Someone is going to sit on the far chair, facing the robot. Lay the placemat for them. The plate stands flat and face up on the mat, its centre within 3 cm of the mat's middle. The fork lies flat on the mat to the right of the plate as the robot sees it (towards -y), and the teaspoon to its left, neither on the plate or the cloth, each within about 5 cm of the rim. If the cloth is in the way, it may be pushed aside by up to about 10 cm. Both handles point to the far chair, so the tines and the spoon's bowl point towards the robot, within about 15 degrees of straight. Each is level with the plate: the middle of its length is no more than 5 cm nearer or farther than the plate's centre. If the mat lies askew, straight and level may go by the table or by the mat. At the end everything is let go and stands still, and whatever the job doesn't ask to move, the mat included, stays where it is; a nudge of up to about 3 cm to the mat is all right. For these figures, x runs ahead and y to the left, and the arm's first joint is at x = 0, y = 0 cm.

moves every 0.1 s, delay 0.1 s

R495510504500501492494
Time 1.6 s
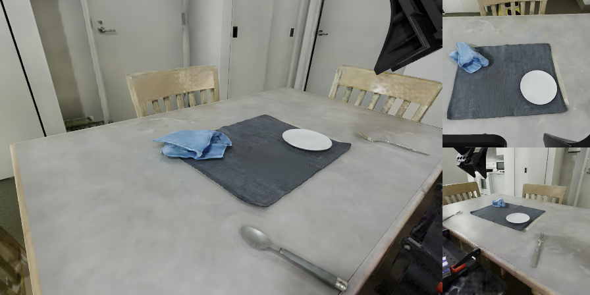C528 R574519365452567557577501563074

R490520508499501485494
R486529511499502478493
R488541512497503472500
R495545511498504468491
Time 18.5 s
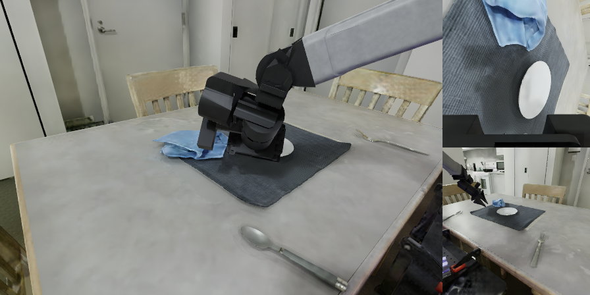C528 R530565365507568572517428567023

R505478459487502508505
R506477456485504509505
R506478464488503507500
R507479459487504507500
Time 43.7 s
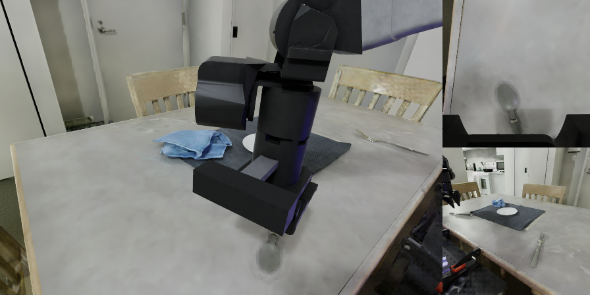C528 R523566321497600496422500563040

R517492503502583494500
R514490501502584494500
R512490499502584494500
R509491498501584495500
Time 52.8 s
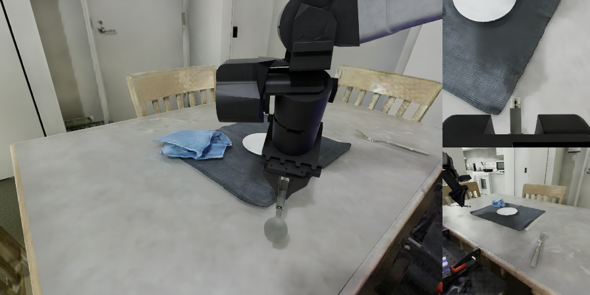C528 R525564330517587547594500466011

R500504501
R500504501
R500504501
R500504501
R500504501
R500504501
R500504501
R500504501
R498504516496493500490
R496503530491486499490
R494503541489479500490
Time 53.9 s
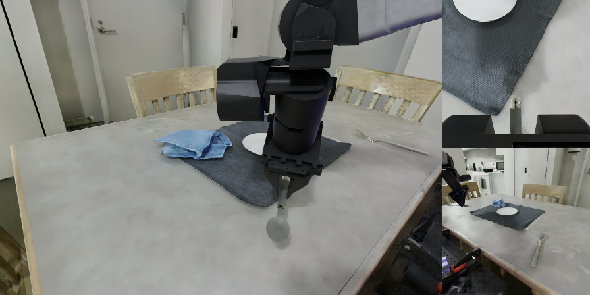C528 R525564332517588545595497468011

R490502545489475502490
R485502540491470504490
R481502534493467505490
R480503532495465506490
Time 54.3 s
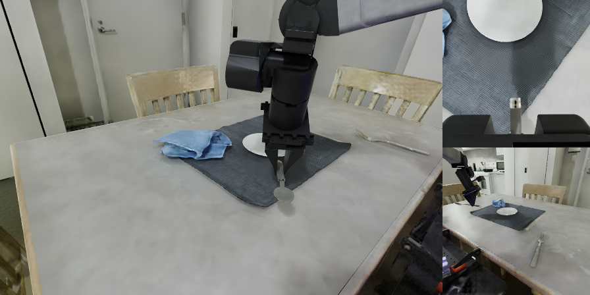C528 R527563347510592538599495486011

R481503533497465506490
R482504534500466506490
R482504535502466506490
R482504534504467505490
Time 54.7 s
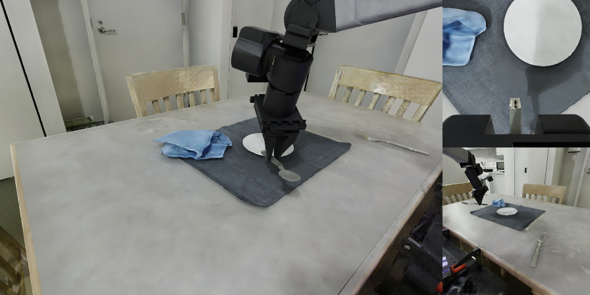C528 R526563358495594535599499516011

R482505534505467505490
R483506534507467505490
R483507535508468505490
R483516534509470504490
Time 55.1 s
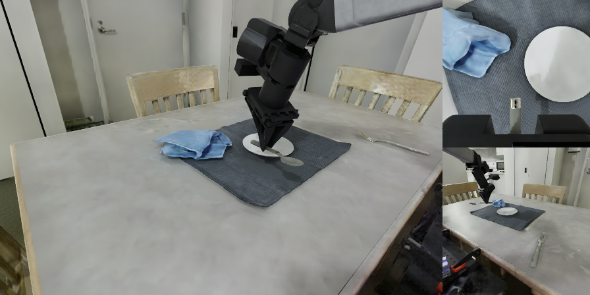C528 R524562368481592535590502544011

R483525531509472503490
R485528522507479502490
R487533514504486500490
R489534508502492500490
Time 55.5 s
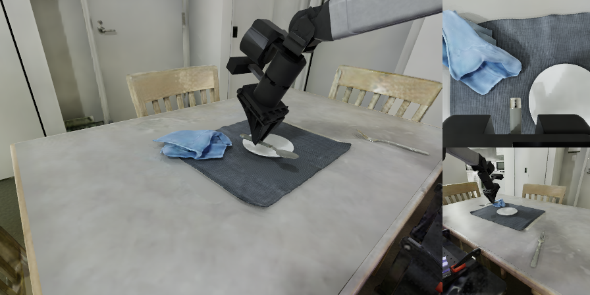C528 R522564377470588537578500563011

R489534506501495500490
R491531505500497500490
R493525504
R492521505
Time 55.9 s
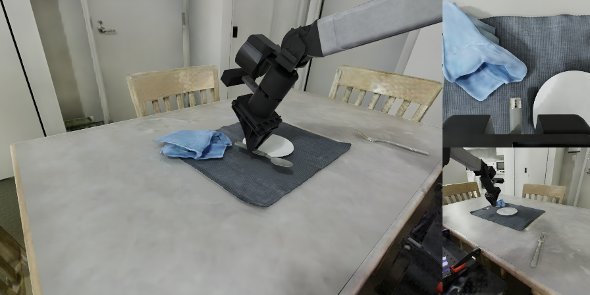C528 R520571379469588536575499566011

R491516507
R489513509
R489511510
R489510509
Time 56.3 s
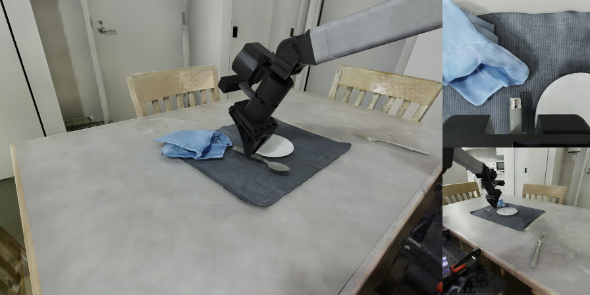C528 R518574380469588536574499567011

R492511506
R496512502
R499512499
R500512499
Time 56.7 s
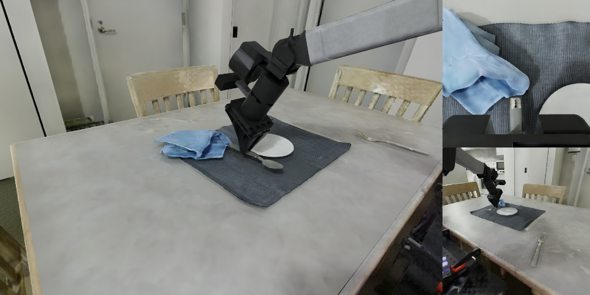C528 R516574382467587537574500567011

R500512499
R501511498
R501510498
R502508498
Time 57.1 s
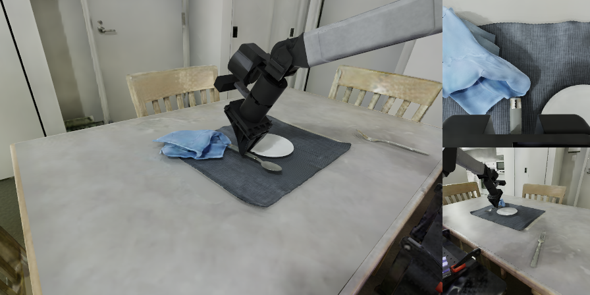C528 R516575382467587537574500567011

R502505498
R501502499
R501498500
R501498500
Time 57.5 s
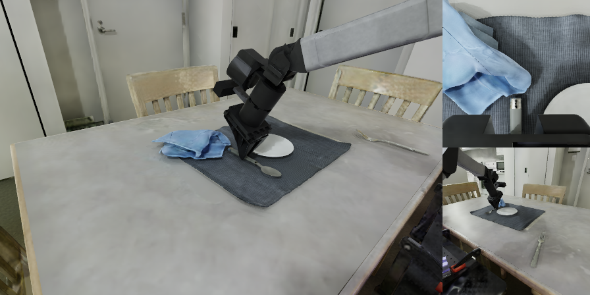C528 R516577382468588536574500567011

R501498500
R501498500
R501498500
R501498500
R501498500
R501498500
R501498500
R501498500500500500522
R501498500500500500522
R501498500500500500521
hold
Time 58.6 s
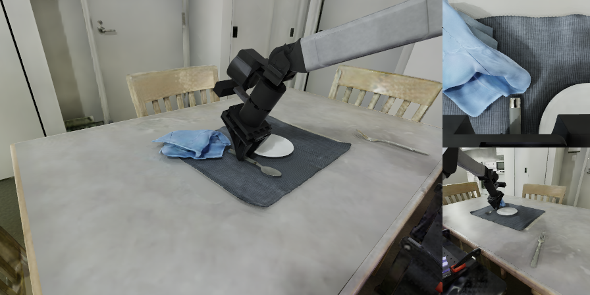C528 R516577382468588536574500567033

R500498499
R500498499
R499498499
R497481501502500503500
R495464502504500506500
R493448504506500509500
R491432506509500512500
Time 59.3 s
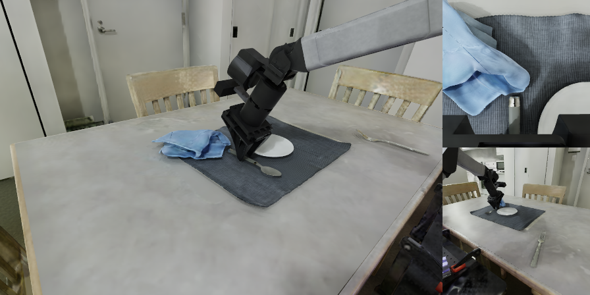C528 R516576382468588536574500567033

R505439509508498508500
R521455511506497503500
R534474513504496498500
R542489514502495495500
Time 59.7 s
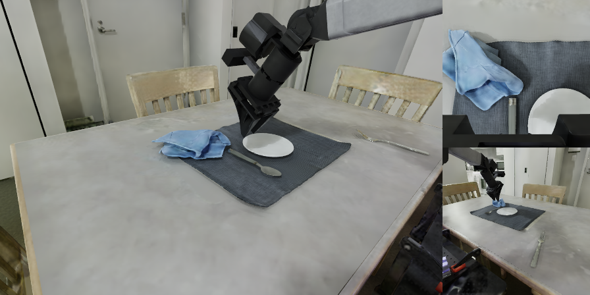C528 R519561384462583540573500568033

R544494512501494493500
R542491510501493494500
R528487506502494496500
R528484506502494497500
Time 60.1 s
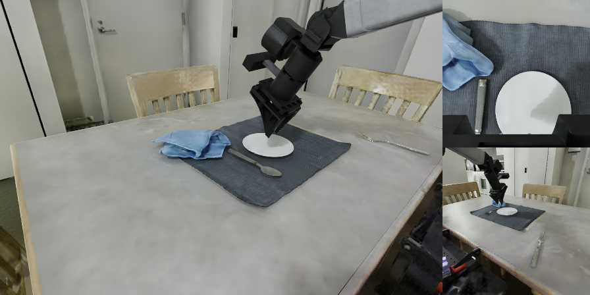C528 R535563388469587538571495571033

R531485507502494497500
R539488507501494495500
R532489507501495496500
R532489508501495496500
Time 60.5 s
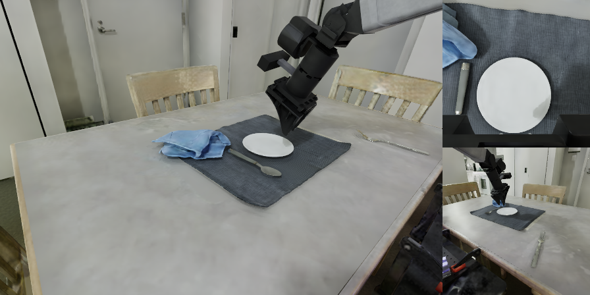C528 R546561390472589536567491573033

R533490507501494496500
R539490506500494496500
R532489506500496497500
R532489508500496497500
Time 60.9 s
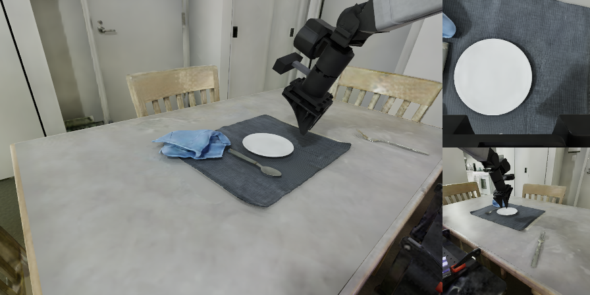C528 R557562392477591533564489576033

R533489507500495497500
R538491506499495496500
R532491505499496497500
R533491506499496497500
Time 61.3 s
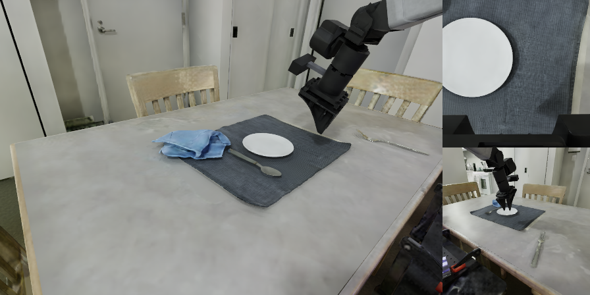C528 R569561395480593530562488577033

R533491506499495497500
R539491506498495497500
R531491505499496498500
R533491505499497498505
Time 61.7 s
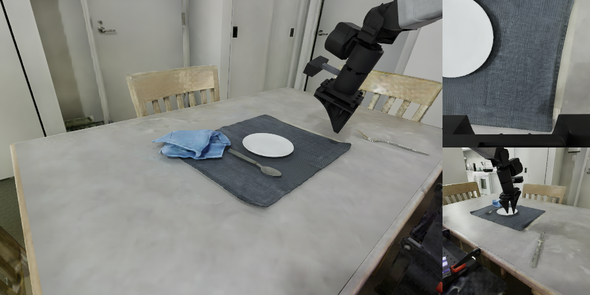C528 R581561397483595527560489579033

R533491505499496498505
R538492506498496498500
R532491506499497498500
R533491506499497498500
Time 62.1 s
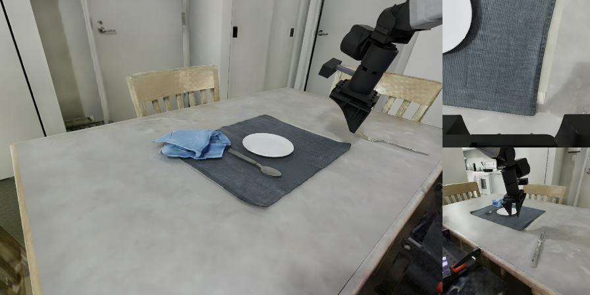C528 R593562399486596523559490580038

R532491506499496499500
R536491509498496499500
R530491509
R531491512499497500500
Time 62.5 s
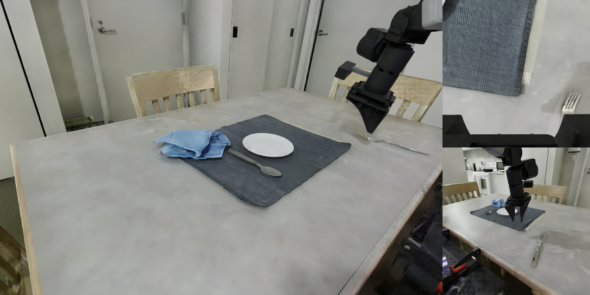C528 R605561400488598518559492581038

R530493513499497500500
R535495514498496500500
R529500512498497500500
R531505510496497500500
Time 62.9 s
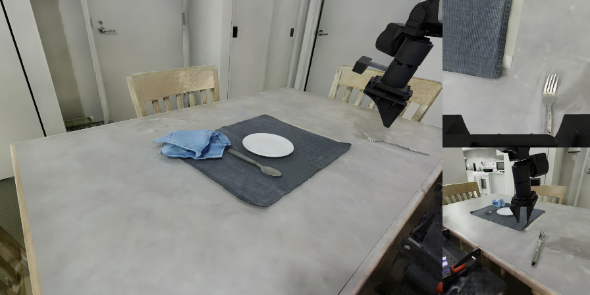C528 R617558403488598518559492581038

R531508509494497500500
R534507511494497500500
R530506510496497500500
R527506507496497500500
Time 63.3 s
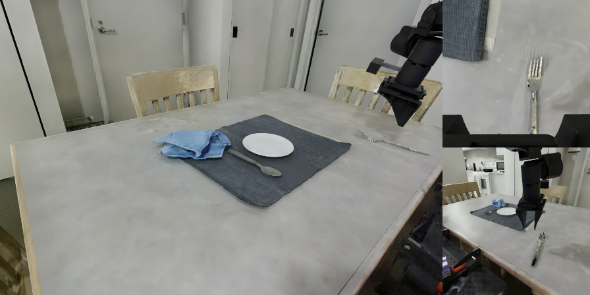C528 R628558406488598514558495581038

R520506506496496501500
R517506508497497501500
R516506508497497501500
R514506507497498501500
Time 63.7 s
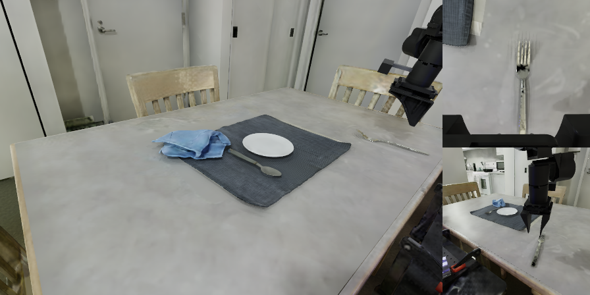C528 R636558407488599511557498582038

R511506506498498501500
R508506505
R508506505
R508506507498499501500
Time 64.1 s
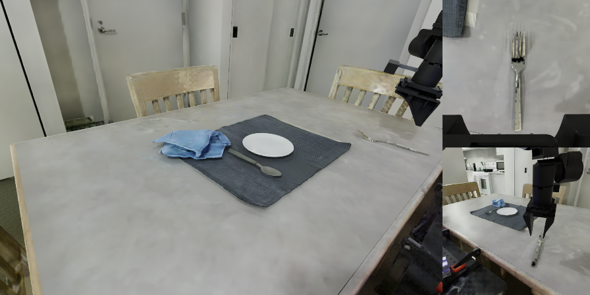C528 R640558407487599509557500582038

R509507508
R507507507
R503507505
R500507505
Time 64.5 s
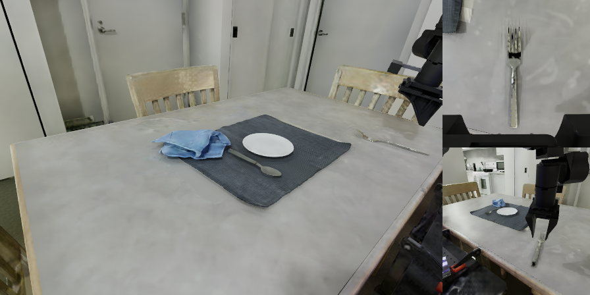C528 R642558408487599508557501582038

R499506506
R499507506
R499507506
R499506505
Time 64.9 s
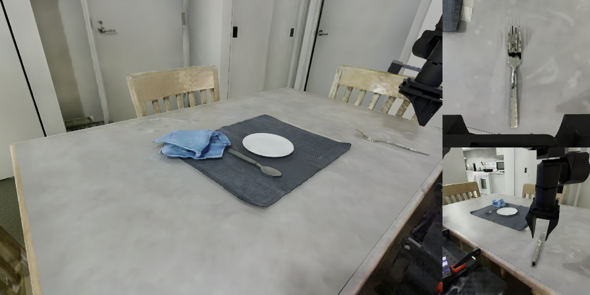C528 R643559408486599508556501583038

R499503504
R499500503
R499499502
hold
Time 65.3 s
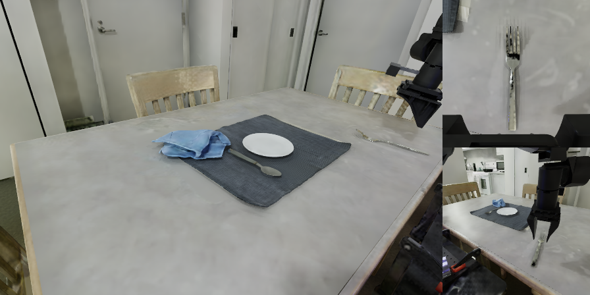C528 R643560409486599507556502583038

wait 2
R490510504498500496500
R480521507495501492500
R474530509492502489500
R477527505492502489500
R486524500494504490500
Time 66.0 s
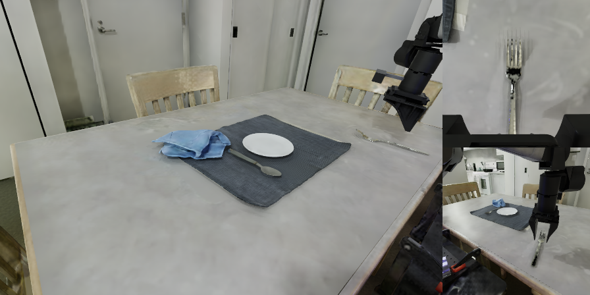C528 R636566412490599504554503584038

R497518498496505491500
R502515501498506492500
R501516502498505492500
R501516502499504494500
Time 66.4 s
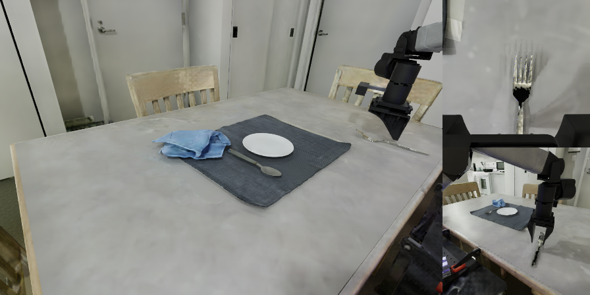C528 R632573412495600498555504583038

R500513502500503495500
R500510503502502496500
R501511504502502496500
R501514504502502497500
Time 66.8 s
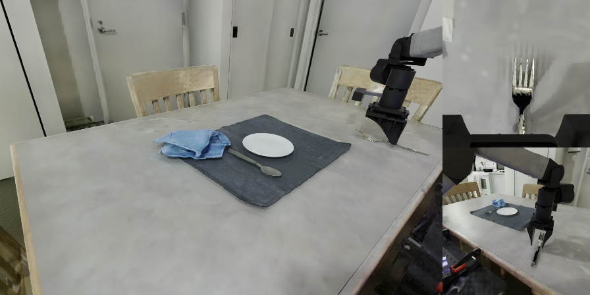C528 R632576412497600497556504583038

R500515503501502497500
R500516501501502497500
R500515500500502497500
R500512500500502497500
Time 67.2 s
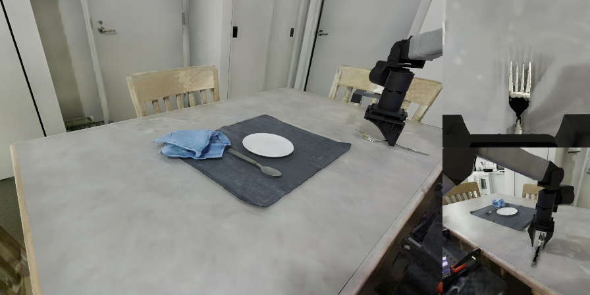C528 R632577413497600498556503583038

R500509501501502497500
R501507501501502497500
R501506501501502497500
R501507501501502497500
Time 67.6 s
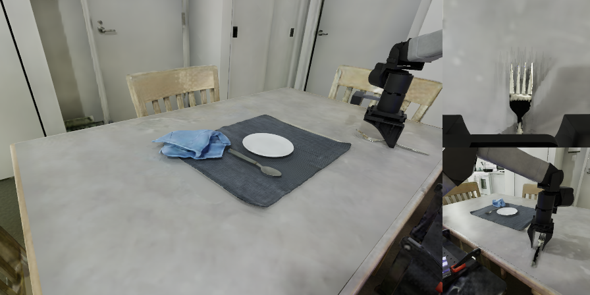C528 R632578413498600497557504582038

R501506501501502497500
R501506501
R501506501
R501506501
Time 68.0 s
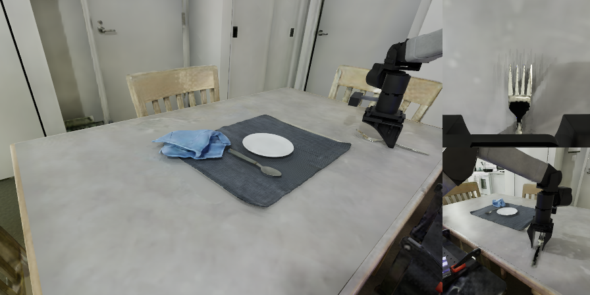C528 R632579413502600498558501582037

R500505501
R500505501
R500505501
R500506501
R500505501
R500505501
R501504502
R501502502
R501502502500500502463
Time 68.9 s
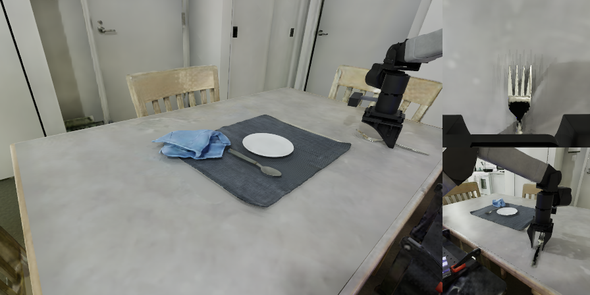C528 R632579413502600498558500582037

R500502502500499502463
R500501502500499502477
R501502501500499502494
R501502501500499502494
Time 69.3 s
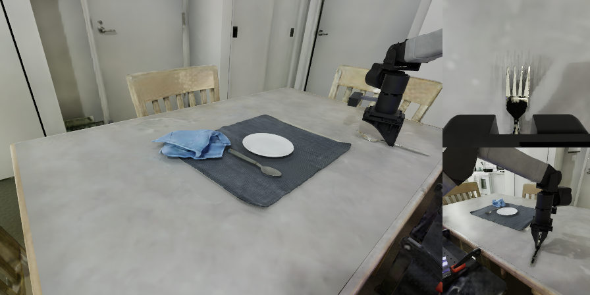C528 R632579413502600498558500581007

R501501501500499502494
R500487502
R500473502
R500459503
R500449500
R500460494497499502494
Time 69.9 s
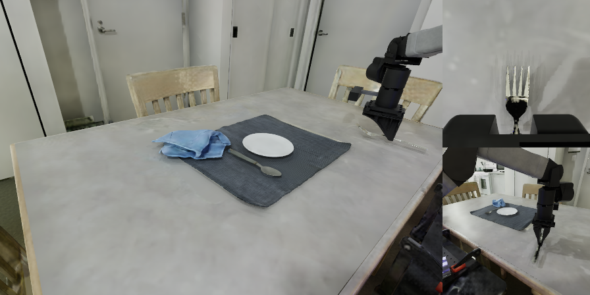C528 R631573416502600502558497581007

R501477487494499501494
R501490483492499501494
R501494484492499501494
R501493489495499501494
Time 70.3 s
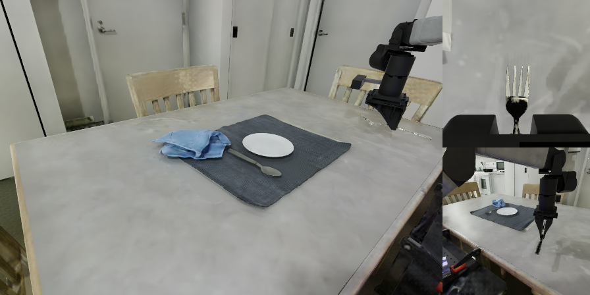C528 R631567416502600502558497581007

R501490492497499502494
R500490494
R500491496
R501493498
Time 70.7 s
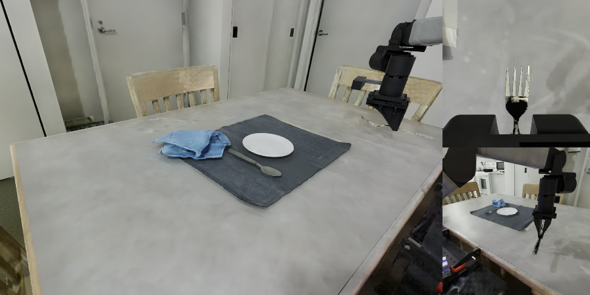C528 R631566415501600499558500582007

R501496499
R502497500
R502497501
R502497501
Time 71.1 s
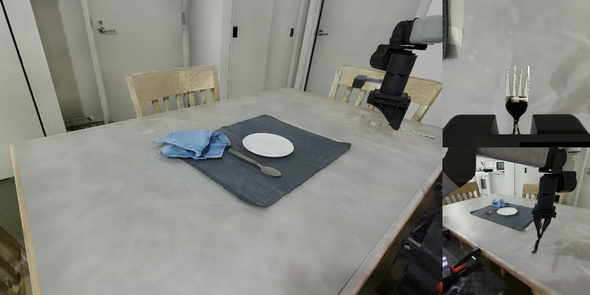C528 R631566414500600498557502582007

R501497501
R500497501
R500497501
R500497501
R500498501
R500498500
R500497500
R489499491500509499494
R478501482500517499494
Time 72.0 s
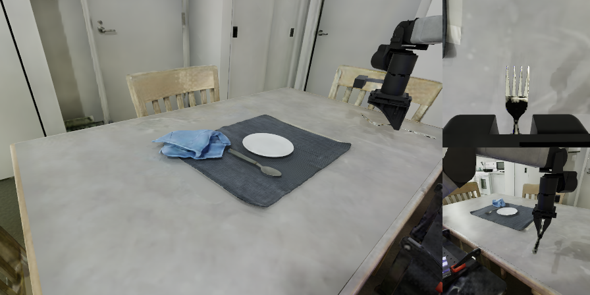C528 R632566414500600497558502582007

R479500485501538499494
R483498497504556499494
R489498507506569498494
R493500509505577498494
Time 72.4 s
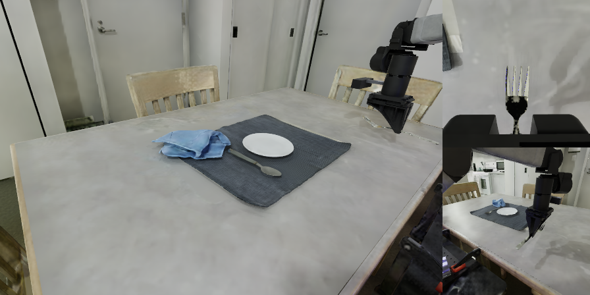C528 R627565408500600495581502558007

R497507504501581499494
R498514500497583500494
R496516500496583501494
R494516500496583501494
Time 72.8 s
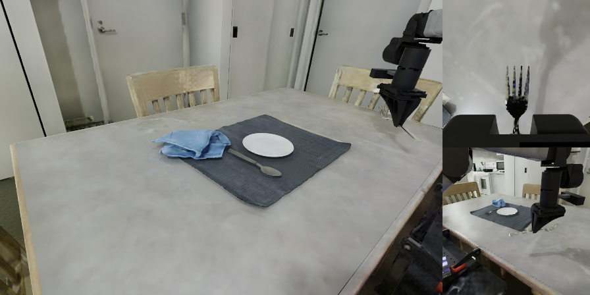C528 R626562410500600501599500487007

R493514501497582500494
R494505508502583499494
R495495516506583497494
R497492521508583496494
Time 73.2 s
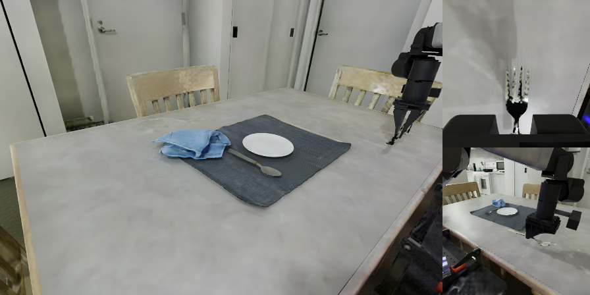C528 R625567406499600491562493422007

R499495523508583496494
R500500522506584497494
R501512520505562498494
R503521520505540498494
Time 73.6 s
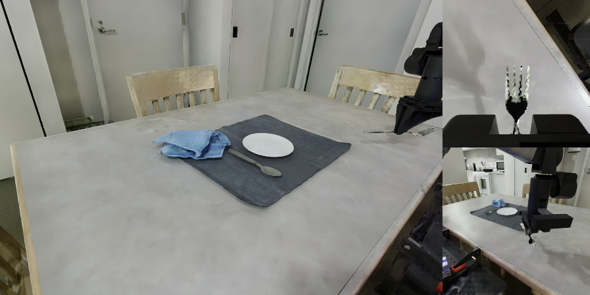C528 R624566408499600493492493401007

R503527520506521499494
R502530517505512499494
R501529515505507499494
R501528513504505499494
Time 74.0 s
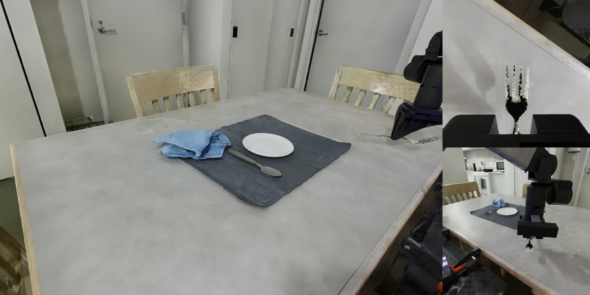C528 R625571410499600496469496405007

R501527510502504499494
R501526508501503499494
R500524507
R500524504
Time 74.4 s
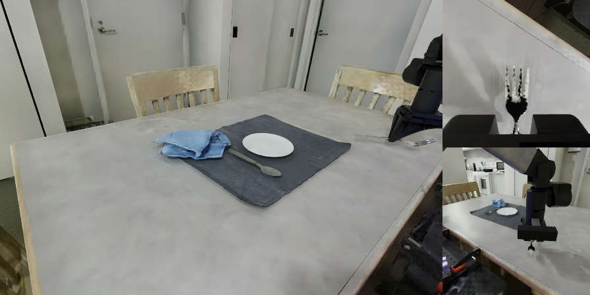C528 R625573412500600499468499405007

R500523503499502500534
R500523502498502500534
R500522502498502500530
R500521502498502500508
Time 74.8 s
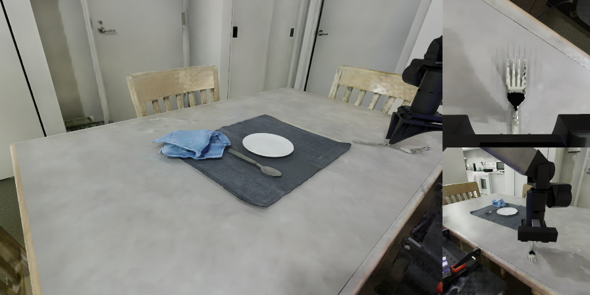C528 R625574412500600500467500405038

R500519501
R500513500
R500506500
hold
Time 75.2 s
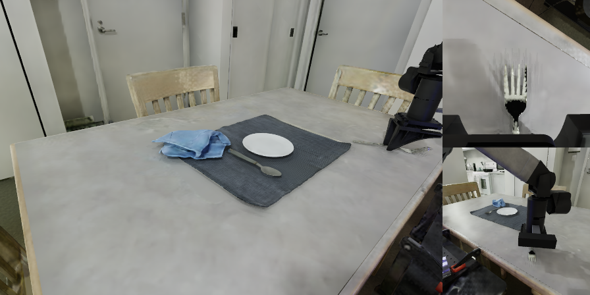C528 R626578412500600498466498406040

hold
R500490501
R500479501
R501469501
R502458500
R515453494
